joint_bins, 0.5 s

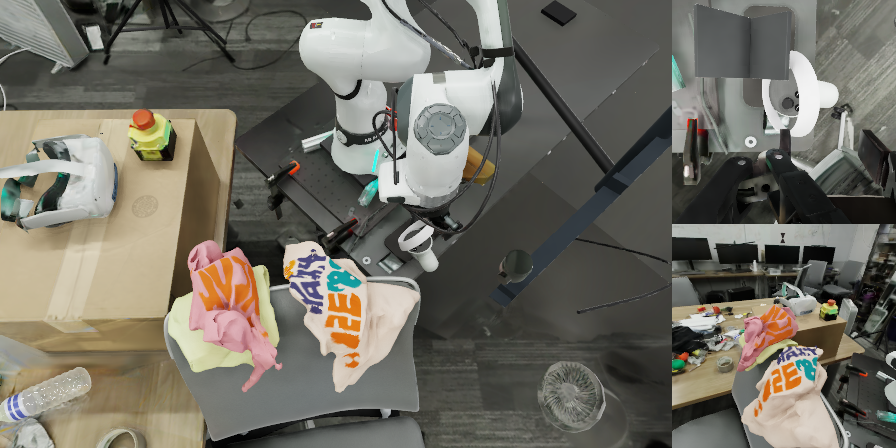R joints 41 -32 27 -161 27 124 45, 102 311 226, -14 0 -99, -4 100 0, 49. Camera 524 535 1093, -29 -35 -89, -76 65 0

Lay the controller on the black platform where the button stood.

127 128 129 128 129 128 128 151
